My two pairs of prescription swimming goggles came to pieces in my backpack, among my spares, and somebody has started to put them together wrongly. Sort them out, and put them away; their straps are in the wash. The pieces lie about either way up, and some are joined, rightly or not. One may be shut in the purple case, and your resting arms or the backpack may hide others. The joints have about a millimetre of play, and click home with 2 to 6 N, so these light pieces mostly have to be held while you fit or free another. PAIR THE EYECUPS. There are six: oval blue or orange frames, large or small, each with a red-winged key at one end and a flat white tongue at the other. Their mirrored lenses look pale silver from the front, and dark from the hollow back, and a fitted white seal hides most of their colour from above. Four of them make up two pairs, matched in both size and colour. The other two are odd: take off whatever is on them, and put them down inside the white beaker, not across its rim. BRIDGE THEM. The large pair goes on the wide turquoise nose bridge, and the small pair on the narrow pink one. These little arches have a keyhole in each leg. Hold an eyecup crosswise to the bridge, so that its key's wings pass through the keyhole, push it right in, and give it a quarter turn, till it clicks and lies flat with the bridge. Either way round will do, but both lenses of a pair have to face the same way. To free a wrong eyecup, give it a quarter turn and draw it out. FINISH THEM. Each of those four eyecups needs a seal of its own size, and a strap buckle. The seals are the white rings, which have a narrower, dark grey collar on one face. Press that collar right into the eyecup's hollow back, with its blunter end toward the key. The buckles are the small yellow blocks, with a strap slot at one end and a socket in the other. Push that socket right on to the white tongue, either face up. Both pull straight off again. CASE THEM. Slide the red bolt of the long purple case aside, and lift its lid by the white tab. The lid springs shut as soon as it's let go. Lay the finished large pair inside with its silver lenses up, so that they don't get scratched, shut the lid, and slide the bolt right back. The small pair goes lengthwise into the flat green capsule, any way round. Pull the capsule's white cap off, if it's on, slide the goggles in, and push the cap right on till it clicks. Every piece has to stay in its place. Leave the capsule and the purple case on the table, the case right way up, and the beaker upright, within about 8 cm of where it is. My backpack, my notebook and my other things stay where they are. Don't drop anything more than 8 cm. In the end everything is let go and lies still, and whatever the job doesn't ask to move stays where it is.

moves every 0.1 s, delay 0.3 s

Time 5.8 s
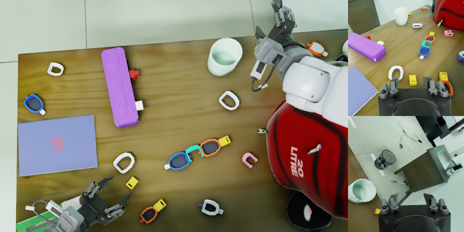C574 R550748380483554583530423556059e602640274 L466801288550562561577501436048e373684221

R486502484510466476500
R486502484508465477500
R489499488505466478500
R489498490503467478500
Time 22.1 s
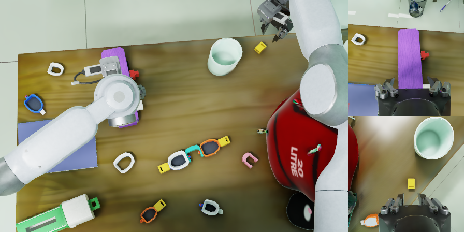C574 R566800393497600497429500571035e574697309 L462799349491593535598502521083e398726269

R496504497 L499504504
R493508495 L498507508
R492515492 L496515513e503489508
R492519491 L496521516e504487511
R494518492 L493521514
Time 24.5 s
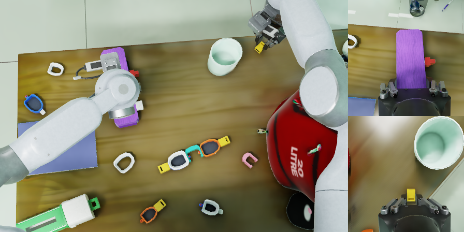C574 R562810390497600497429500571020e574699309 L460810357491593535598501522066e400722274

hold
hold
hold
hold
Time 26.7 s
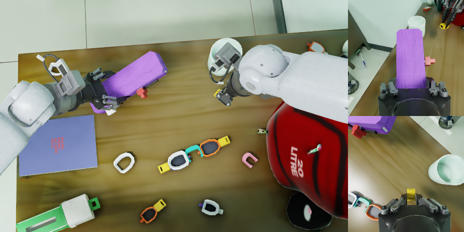C574 R528795343486598513571501570020e600669296 L465793355558575532537511408066e383706256

R500522497498505497490 L498528506492512516490
R501510501 L498522506496506510490
R501504502500501500514 L498513505499502504490
R501502500500501500508 L500506503
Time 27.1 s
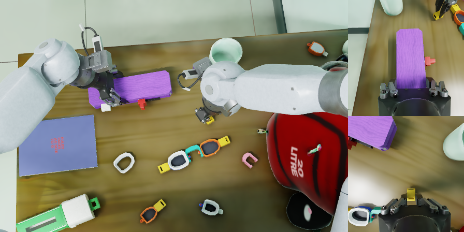C574 R524809334498600504585500552020e583671303 L466806355539592506510502401066e395705274

R500501501500500500506 L500502502500500500516
L501500501500500500516
L501500501500500500514
hold
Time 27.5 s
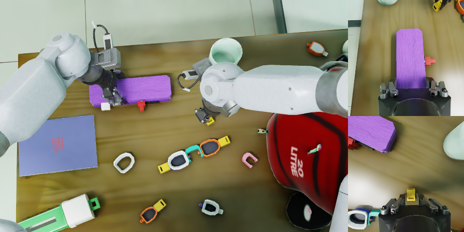C574 R524810335498600504586500552027e583672304 L465810356536593504508501400066e400706279

hold
hold
hold
hold
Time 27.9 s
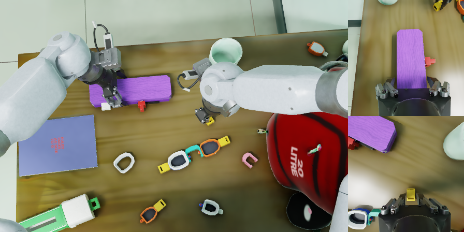C574 R524810335498600504586500552027e583671303 L465810356536593504508501400081e400705279

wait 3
R500493500 L500492500
R500486500 L500485500
R489478502504500502500 L491477500501503501500
R477474503507500504500 L482473499501506503500
R457481503512499508500 L462481499502512506500
R443490506517498511500 L449492498503517508500
R437496500518497511473 L438500498503518509500
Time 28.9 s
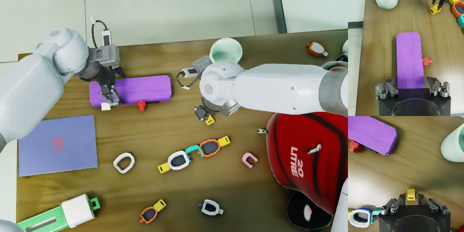C574 R520803336495600508586500551027e582669303 L462802356534594503504502400081e398701278

R437498499518498511473e490528512 L439500498504519509500
R437498499518498511483e488536513 L438500498504518510475
R436499498517498512500 L438500496503518510475
R446498498514498510500 L439500496503519509483
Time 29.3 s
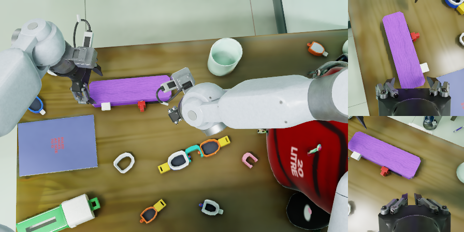C574 R496800340480591536585498553000e577672304 L440800355523597500475506403081e395696274

R458499499511499508500e483531507 L438500497503519509500
R478499500506500504500e499527504 L440500497503518509500
R492501498 L442500497503517509500
R499498502 L457500497502512507500
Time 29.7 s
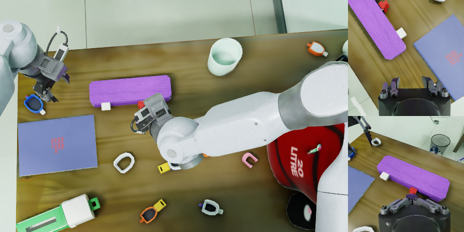C574 R475799341466577554584498555000e570683308 L416800353510600499447505415056e391693270

R500498502e511512500 L471500498502508504500e492504490
R500498501e510512500 L487500500501504502500e495505494
L497501498
hold
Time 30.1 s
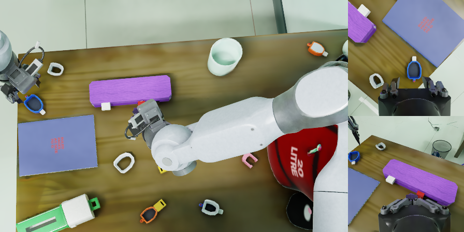C574 R473800340466576555584499555000e570688309 L398800352499600502431501428056e388693266

hold
hold
hold
hold
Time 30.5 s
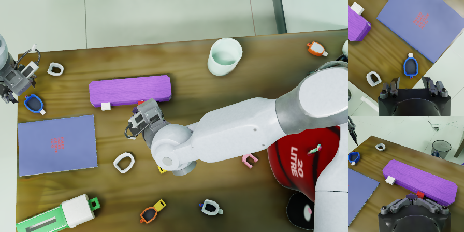C574 R473800340465576555584499554000e572690309 L397800352499600502431501428056e387693265

hold
hold
hold
R500503502 L501505497
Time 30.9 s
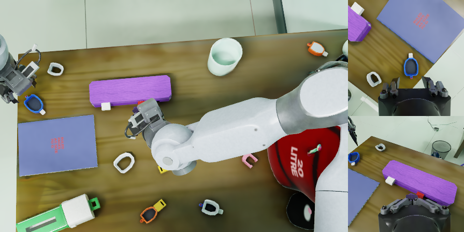C574 R473799340465576555584499554000e572692309 L397800352499600502431501428056e387694265

R500507503 L504509494
R501514505e505519500 L507516491
R501520506e506524500 L508521490
R503518504 L505521492
R503512503 L501518496
R509507502 L500510499
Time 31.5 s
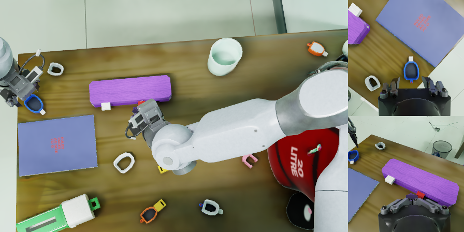C574 R473804341465576555584499554000e573695309 L399805349499600503431501427056e387695264

R515504502e516504497 L499505499
R517501501e519502497
R518501501
R516501501
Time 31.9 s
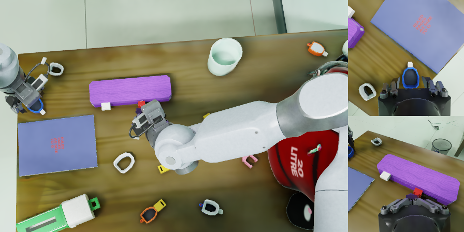C574 R476807342465576555584499554000e576699309 L400810348499600502431501428056e387697264

R515501502
R510500502
R507500502
R501496498
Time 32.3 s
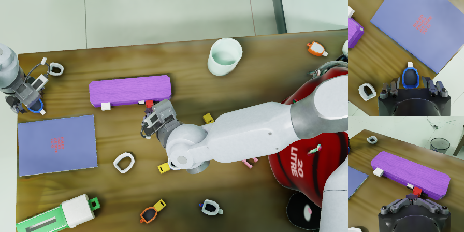C574 R481807342465576554584500554000e581699308 L400810348499600502431501428056e387697264

R497493495
R495485489
R495477484
R496481487
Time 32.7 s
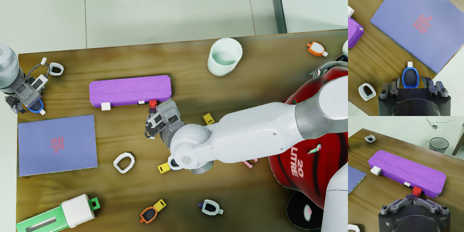C574 R483807341466576555584499554000e583698308 L400810348499600502431501428056e387697264

R497489493
R500496498e505503499
R500498500e505503499
hold
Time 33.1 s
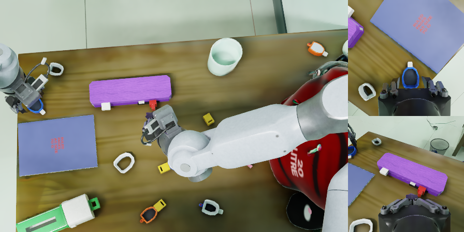C574 R481801336466576554584499554000e583696308 L400810348499600502431501428056e387697264

hold
hold
R506494500499496499535 L500500500500500500460
R513489499499493498535 L500500500500500500460
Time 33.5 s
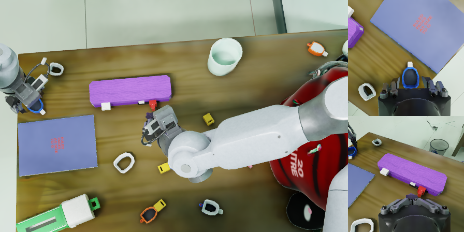C574 R481800336466576555584499554000e584695307 L400810348499600502431501428056e387697264

R530476502498487496528 L500500500500500500460
R539468498497481495510 L500500500500500500460
R548460503498480494500 L500500500500500500460
R549460499497478493500 L500500500500500500460
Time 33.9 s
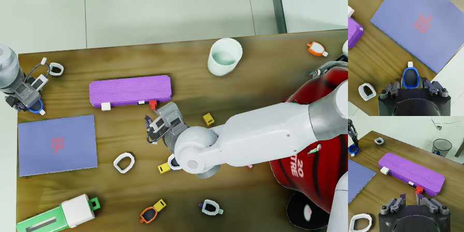C574 R486796335461579547577499564033e592689303 L400810348499600502431501428042e387697264

R550459501497478493500
R551458502497479493500
R553458504497479493500e517452460
R552458505498479494500e505449464
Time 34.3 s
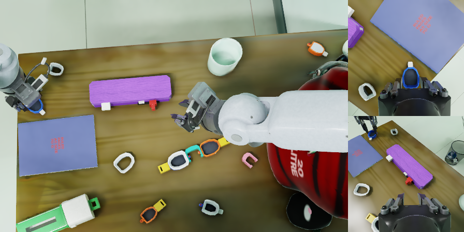C574 R505780334456585529550497586034e610671290 L400810348499600502431501428042e387697264

R554459507499480493500
R553460506498480493500
R540468507498485495500e492473483
R529476507499490496500e489477489
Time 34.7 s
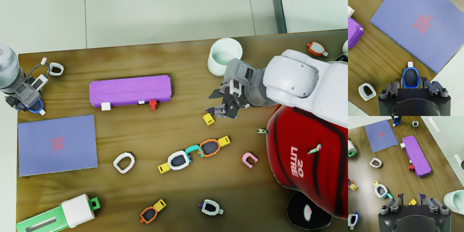C574 R525764332457590509518499598034e616655276 L400810348499600502431501428042e387697264

R517489504500495497500
R506495505
R502499501
R502499501
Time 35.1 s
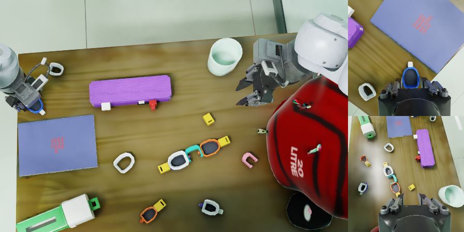C574 R537754334462592500501500600034e615647271 L400810348499600502431501428042e387697264

R501499501
R501499501
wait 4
L501493500
L501486500
L512475499
L522469498
L542471495
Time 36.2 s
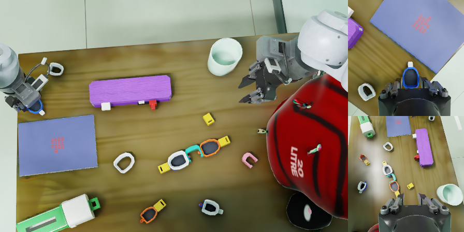C574 R537754334462592500501500600034e615647270 L400808348499600501431500428042e387696264

L554477491501502499490
L562484488500503498490
L564487488500503499490
L565492488
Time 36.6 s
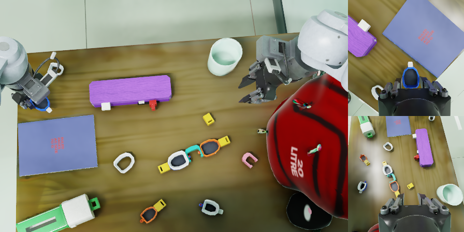C574 R537754334462592500501500600034e615647270 L413798345498600502431500427042e387692264

L566496487501503499490
L565499486500503499490
L565500486
L565501486500503500490
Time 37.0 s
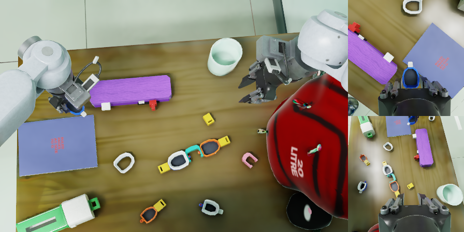C574 R537754334462592500501500600034e615647270 L438795341499600502430501429042e391690269

L564501485
L563506484
L562509485499503499490
L560515486499503499490
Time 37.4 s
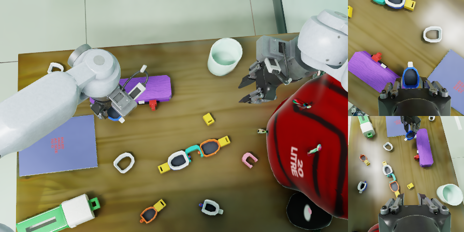C574 R537754334462592500501500600034e615647270 L464796336499600503428501430042e400691279

L559518488
L545522489
L532523492
L514519497e515507507
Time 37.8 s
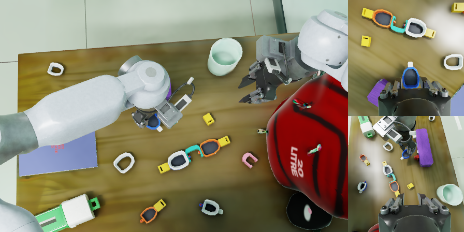C574 R537754334462592500501500600034e615647270 L488801332499600502427501432042e413695289

L504515499e508503503
L498507501500500500514
L500502500500501500508
L500500500500500500506
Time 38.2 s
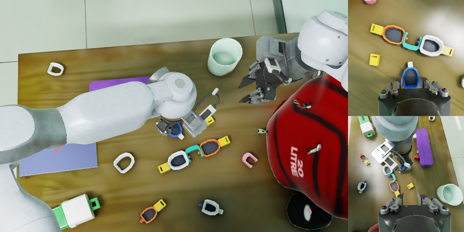C574 R537754334462592500501500600034e615647270 L496809330500600502426501432042e421699294

hold
hold
hold
hold
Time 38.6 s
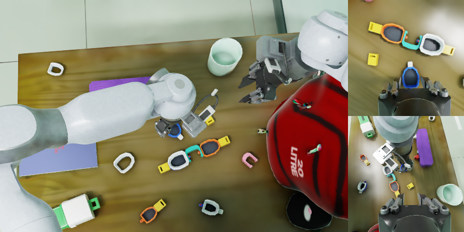C574 R537754334462592500501500600034e615647270 L496810330500600502426501433049e421698293

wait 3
L500493500500500500508
L500486500500501500508
L494478497503509500506
L488475492504518500500
L477482483507532500500
L470491478510542499500
L464498469509546500500
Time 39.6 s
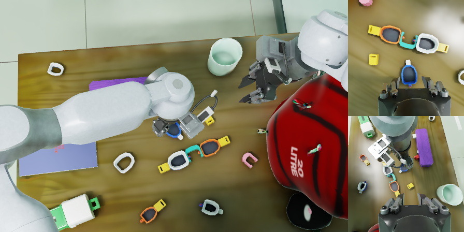C574 R537754334462592500501500600034e615647270 L494803328500600505418503442057e416694290

L465498467509546500500
L465498468509546500500
L464498468509546500500
L466499470509542500500e454505436
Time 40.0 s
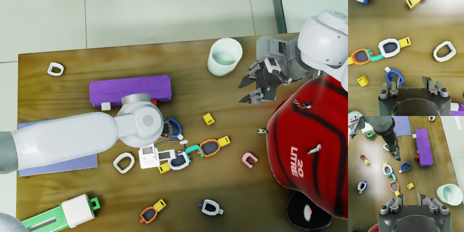C574 R537754334462592500501500600034e615647270 L482800321509598519400508505057e399687276

L469499471508539500500e463504437
L480500479504525500500
L485500487502514501500e491492478
L494500495501506500500
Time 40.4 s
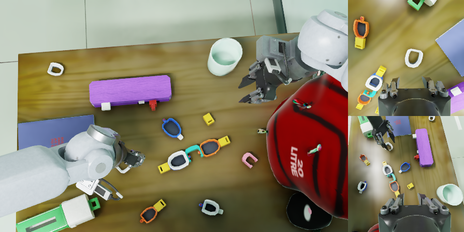C574 R537754334462592500501500600034e615647270 L470799310522595523423503564057e382686256

L498499499
hold
hold
hold
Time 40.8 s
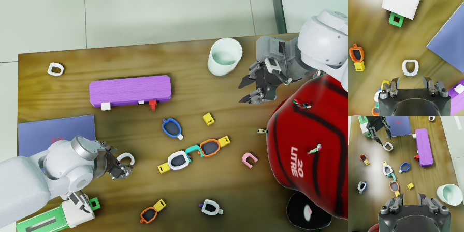C574 R537754334462592500501500600034e615647270 L466799306525594521431502573057e379685247

hold
L498505498
L496510497
L496519495e505496509
L496525495e507495515
L496522498
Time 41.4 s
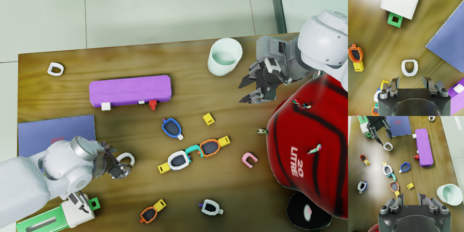C574 R537754334462592500501500600034e615647270 L465800306525594522432501573057e379684248

L499518501
L501511501
L500506500e507494511
Le506492508
